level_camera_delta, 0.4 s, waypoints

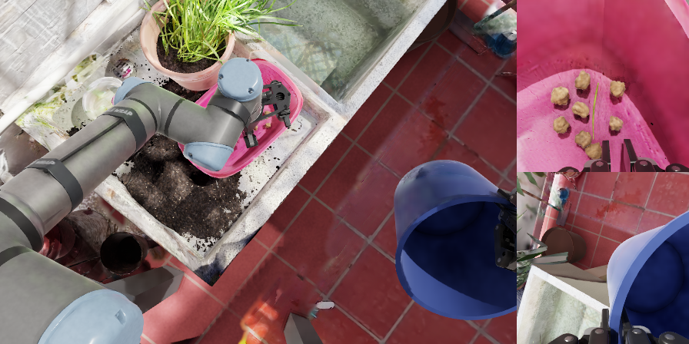R 334 527 47, 16 89 43, -31 46 -83, 12. L -30 934 260, 0 100 -1, 27 -1 -96, 16. Camera 960, 0 99 16, 100 0 0

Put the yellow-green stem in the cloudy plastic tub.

R501500500500500500488 L505500502500501500500
